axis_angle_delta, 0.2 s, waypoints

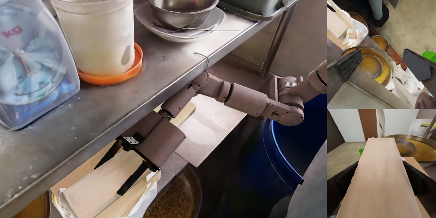R 395 164 250, 1 93 -36, 100 -1 0, 75. L 302 436 431, -4 -6 -100, -70 71 -1, 82. Camera 126 277 775, 46 -49 -74, -73 -68 0

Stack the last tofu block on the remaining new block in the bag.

right position: 0.0 0.3 -3.0; rotation: -1.00 0.00 0.01 5.9; gripper: 7.2
